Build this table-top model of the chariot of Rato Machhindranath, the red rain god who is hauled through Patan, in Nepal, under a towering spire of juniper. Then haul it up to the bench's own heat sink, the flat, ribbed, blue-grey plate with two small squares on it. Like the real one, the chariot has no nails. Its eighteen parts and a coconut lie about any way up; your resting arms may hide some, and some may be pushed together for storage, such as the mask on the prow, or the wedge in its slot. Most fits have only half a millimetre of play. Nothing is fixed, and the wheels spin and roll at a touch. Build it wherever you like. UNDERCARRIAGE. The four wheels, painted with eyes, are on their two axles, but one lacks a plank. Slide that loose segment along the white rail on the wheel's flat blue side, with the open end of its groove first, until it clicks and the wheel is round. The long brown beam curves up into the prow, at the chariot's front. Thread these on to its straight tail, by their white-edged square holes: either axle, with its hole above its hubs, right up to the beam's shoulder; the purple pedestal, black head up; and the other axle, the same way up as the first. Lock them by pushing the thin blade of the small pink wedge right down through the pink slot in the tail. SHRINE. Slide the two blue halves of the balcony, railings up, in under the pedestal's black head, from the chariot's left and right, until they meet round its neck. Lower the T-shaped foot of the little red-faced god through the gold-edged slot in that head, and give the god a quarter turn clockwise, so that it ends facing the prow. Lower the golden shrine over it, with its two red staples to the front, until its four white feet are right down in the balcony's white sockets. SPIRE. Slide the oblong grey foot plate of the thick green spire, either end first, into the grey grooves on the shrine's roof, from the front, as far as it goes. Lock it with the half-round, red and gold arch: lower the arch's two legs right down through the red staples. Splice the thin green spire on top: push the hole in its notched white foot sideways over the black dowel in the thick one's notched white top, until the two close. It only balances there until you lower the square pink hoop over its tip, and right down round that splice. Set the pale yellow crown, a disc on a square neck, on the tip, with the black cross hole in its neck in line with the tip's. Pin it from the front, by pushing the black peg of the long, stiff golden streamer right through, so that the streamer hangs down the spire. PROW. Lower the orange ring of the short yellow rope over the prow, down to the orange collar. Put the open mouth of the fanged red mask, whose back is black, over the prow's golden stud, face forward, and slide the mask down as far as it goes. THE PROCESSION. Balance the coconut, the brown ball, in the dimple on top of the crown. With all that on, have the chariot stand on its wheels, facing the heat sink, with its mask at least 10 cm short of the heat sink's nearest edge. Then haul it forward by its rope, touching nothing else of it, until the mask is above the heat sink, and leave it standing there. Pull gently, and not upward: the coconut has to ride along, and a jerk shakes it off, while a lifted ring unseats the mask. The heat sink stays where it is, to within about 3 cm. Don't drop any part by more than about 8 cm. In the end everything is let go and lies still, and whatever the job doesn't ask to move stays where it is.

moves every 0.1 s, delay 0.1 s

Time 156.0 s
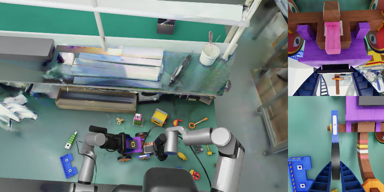C563 R526812309481598498489500599016e586698300 L491814323571570507490500599056e433766254

L500500500500500500493
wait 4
R499501499
R498502499499500501490
R495504499e508517498
R493506499e508522497
R493506498
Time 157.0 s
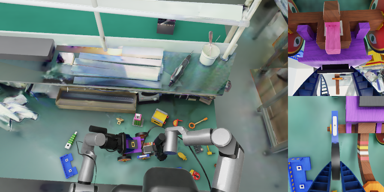C563 R525814310481598498488500599016e587700299 L491814323571570507490500599056e433766254

R495504498
R498502499
Re505507498
Re505506498
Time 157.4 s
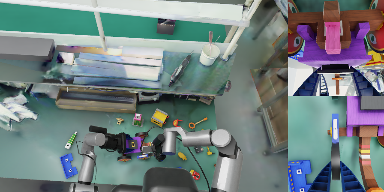C563 R524815309480598497488500599016e587704299 L491814323571570507489500599056e433766254

hold
hold
hold
R499501500500500501490
R498501500
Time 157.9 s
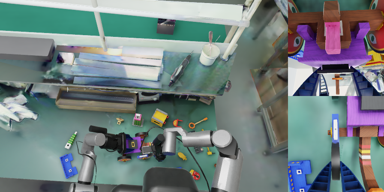C563 R523815309480598497488500599016e588706299 L491814323571570507489500599056e433766254

R496502500500500501490
R492503500e502513498
R490504499e500515498
R489504497
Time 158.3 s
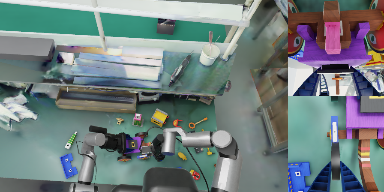C563 R522816309479598498488500599016e588708298 L491814323571570507489500599056e433766254

R490503499
R491503499
R493502499
R494502499
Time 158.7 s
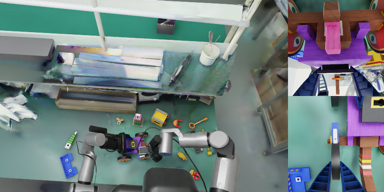C563 R518817308479598497489500599016e586711299 L491814323571570507490500599056e433766254

R497501500e501506499
Re502505498
hold
hold
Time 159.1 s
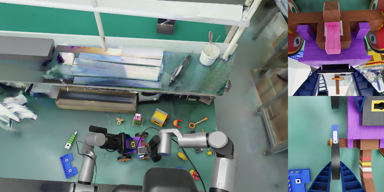C563 R517817308479598497488500599016e585712299 L491814323571570507490500599056e433766254

hold
R499501500
R498501500500498500490
R495501500
R493502500
R491503499
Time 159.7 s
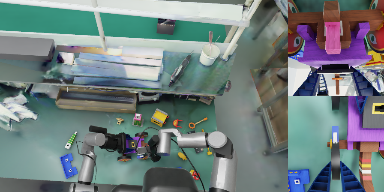C563 R516818308479598497487500599016e584713299 L491814323571570507490500599056e433766254

R491503499
R493502499
R495502499
R497501500
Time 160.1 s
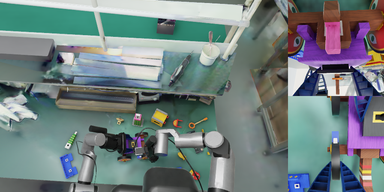C563 R513818308479598497487500599016e582714299 L491814323571570507490500599056e433766254

hold
hold
hold
R497501500
R495502499
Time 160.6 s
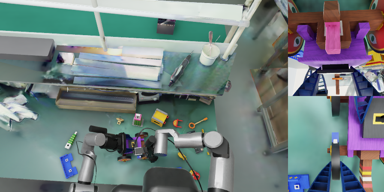C563 R512819308479598497487500599016e581714299 L491814323571570507490500599056e433766254

R493502499
R491503499
R490503499
R490504499
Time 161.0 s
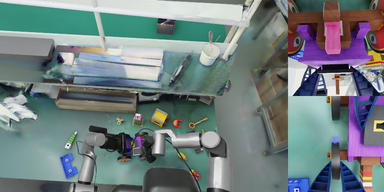C563 R509820307479598497487500599016e578715299 L491814323571570507490500599056e433766254

R492503499
R493502499
R497501499
R498501500
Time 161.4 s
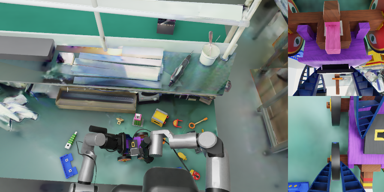C563 R507820307479598497487500599016e576716299 L491814323571570507489500599056e433766254

hold
hold
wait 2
R500501500500500500514 L500500499500500500514
R500501500500500500514 L500500499500500500514
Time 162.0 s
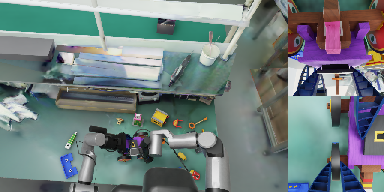C563 R506820307479598497487500599017e575716300 L491814323571570507489500599057e433766254

R500500500500500500511 L500500500500500500510
hold
hold
hold
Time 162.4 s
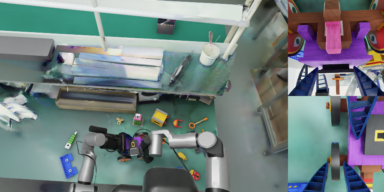C563 R506821307479598497487500599028e575716300 L491814323571570507490500599068e433766254

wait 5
R501495500 L496497499
R502491500 L492493499
R506480501 L481486499501500501500
R509471502500502500500 L474481498501501502500
R517462506502505503500 L461485492506504510500
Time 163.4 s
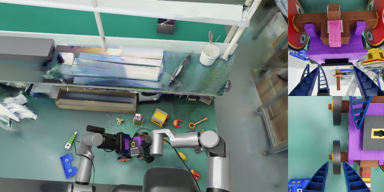C563 R508815307479598497487501599028e579712300 L487810322571570507491500600068e430764253

R524458508503508506500 L453490487510508516500
R535457511504512509500e562479479 L443499481513512524500
R542458513504515511500e570482467 L437504479516513528500e458475472
R551464512504518513500 L436508476517515530500e459472463
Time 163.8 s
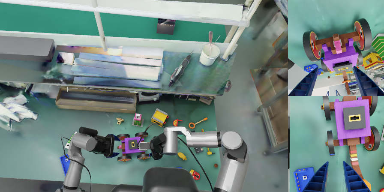C563 R518798311469595504501496600028e597703294 L467807316551585511505484599068e419759246

R554467514505520514500 L436511473517515530500
R559476514505521514500 L438513473516515529500
R561482515505522515500 L437514473516514530500
R564495514504523515500 L438515474516514529500
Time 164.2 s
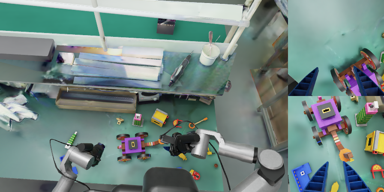C563 R539786318453586521529492595028e622695274 L441811307514595527536470588068e408748228

R565503515504523515500 L440517471515514529500
R563515513503522514500 L439520470514514529500
R554520511503519511500e511510468 L442522469514514528500e519476443
R538518505501513506500 L465516478507507516500
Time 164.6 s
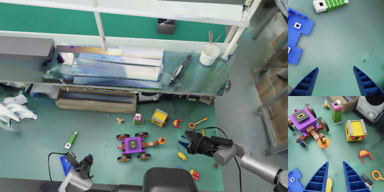C563 R561786325444572541556496583028e633693255 L416817299482585550566473570068e410739205

R526513503500509504500 L467518477506507515500
R522512504501507504500 L453517483514512523500
R514509502500505502500 L443528469513511526500
R507506499499503501500 L447527472512510524500
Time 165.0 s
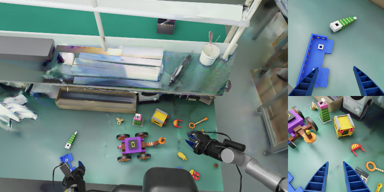C563 R571791327445567549566500575028e635698248 L396825290467564569584488552068e426741192

Re501507494 L459520479508507518500
Re501508493 L471514486506503512500
R502502499 L485505496504501506500
R502502499 L493501498
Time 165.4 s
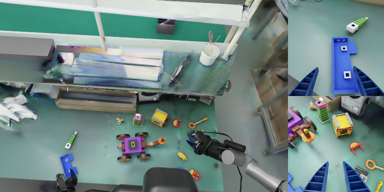C563 R571791327444567550566499575028e636700247 L385831283461551577589500545068e445752192

R502502499 L498498501
hold
hold
hold
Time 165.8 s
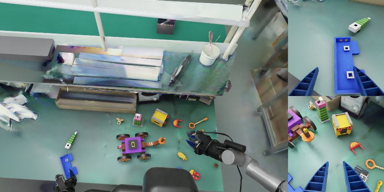C563 R572791327445567550566499575028e636700247 L385831284461551577589500545068e447753192

hold
hold
hold
hold
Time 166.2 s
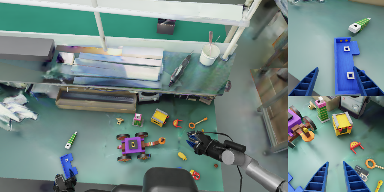C563 R572791327445567550566499575028e636700246 L384831284461550577589500545068e447753192

L500500499500500500463
L500500499500500500463
L500501499500500500475
L501501500500500500493
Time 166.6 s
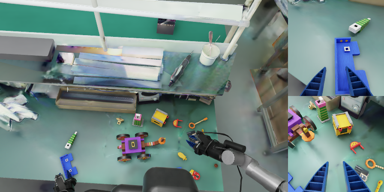C563 R572792327445567550566499575028e636700246 L384831284461550577589500545035e447753193

hold
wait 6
L497502505
L494504510
L492507516
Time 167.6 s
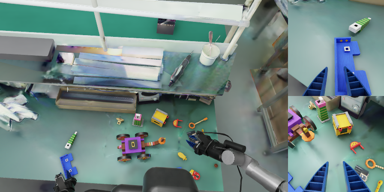C563 R572792327445567550566499575028e636700246 L384832285461550577589500545032e446754194

L491509518
L492507515
L493505511
L495503505
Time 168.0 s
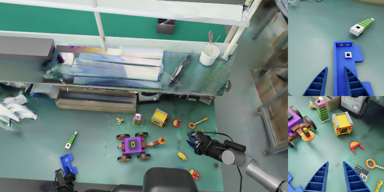C563 R572792327445567550566499575028e636700246 L381835291461550577589500545032e443757198

L497500502
L498499500
L498499500
L498499500
L498499500
hold
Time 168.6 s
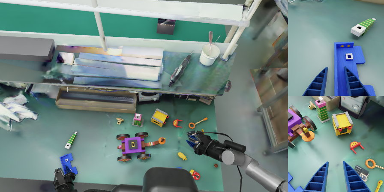C563 R572792327445567550566499575028e636700246 L380835292461550577589500545032e442758200

L499499500500500500469
L500500500500500500469
L500500500500500500482
hold
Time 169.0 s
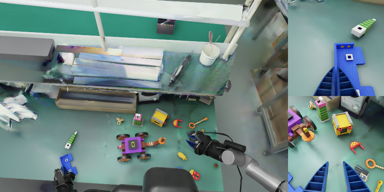C563 R572792327445567550566499575028e636700246 L380835292461550577589500545005e442758200

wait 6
L500493500
L500487500
L506474506500503501496
L512467512500506500496
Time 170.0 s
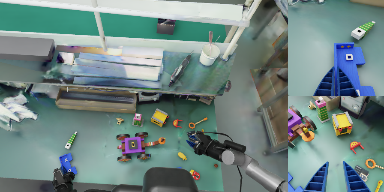C563 R572792327445567550566499575028e636700246 L380831292461550577589500545005e439755197

L526466525500512500496
L536470533500516501496
L547473540500520500496
L549475541500521500496
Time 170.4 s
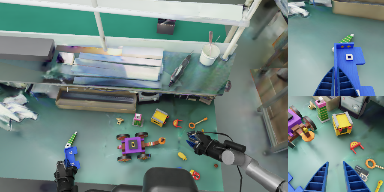C563 R572792327445567550566499575028e636700246 L391818303474550583596501529005e426745195

L551477541500522501496
L553478541501522501496
L555480539501523500496
L556481538501524500496
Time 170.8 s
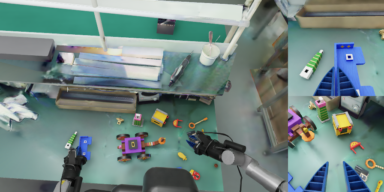C563 R572792327445567550566499575028e636700246 L411810320500550587600501499005e409737205

L558482536500525501496
L560483534500526501496
L561485532501528500496
L560487530501528500496
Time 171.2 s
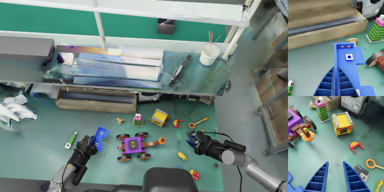C563 R572792327445567550566499575028e636700246 L434803334530550581593501464005e397731225

L561491528501529501496
L563493526501531501496
L563498524501534501496
L562500523502536502496
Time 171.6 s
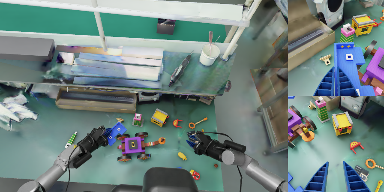C563 R572792327445567550566499575028e636700246 L460801344562549561570501428005e396729251

L558506519502536501496e543530560
L554511517502535501496e560534560
L540515511501527500496
L530513506501521500496
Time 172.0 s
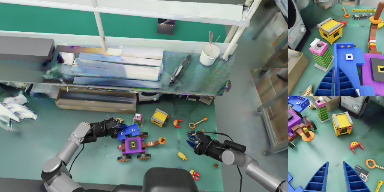C563 R572792327445567550566499575028e636700246 L482805350583550524525503403005e412739275

L514512499500511500496
L507506497500504500496
L500503497
L500501498
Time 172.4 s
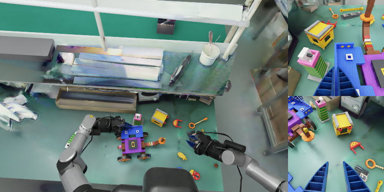C563 R572792327445567550566499575028e636700246 L488809350586550512511504401005e424742285

hold
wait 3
L500501498
L501502497499500500496
L500503494
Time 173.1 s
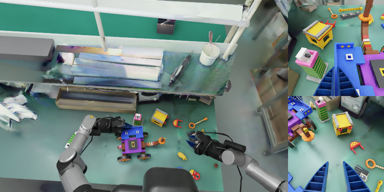C563 R572792327445567550566499575028e636700246 L488810349586550511510503401005e424742285

L501504492
L500503490498500500496
L500501490
L500501492
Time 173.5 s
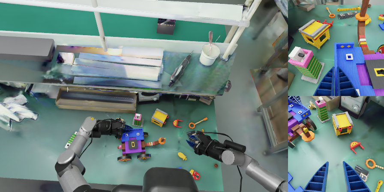C563 R572792327445567550566499575028e636700246 L488811346586550510510502401005e422742283

L500501494
L499501497
hold
hold
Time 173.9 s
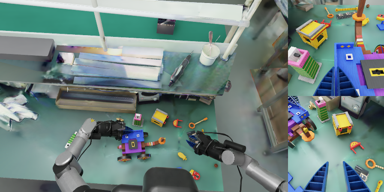C563 R572792327445567550566499575028e636700246 L489811344586550510510501401005e420742281

hold
L499501497
L500501495
L500501491498499500496
L500502489
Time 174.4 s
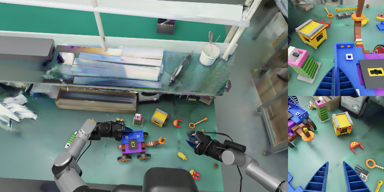C563 R572792327445567550566499575028e636700246 L489811342586550510511501401005e419742280

L500501491
L500501494
L500501497
hold
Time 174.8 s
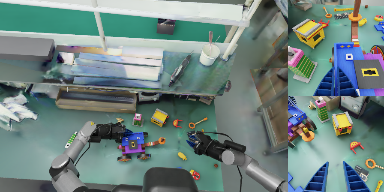C563 R572792327445567550566499575028e636700246 L489811340586550510511500401005e417742278

hold
hold
L500501499499500500514
L500501499499500500514
L500501499500501500511
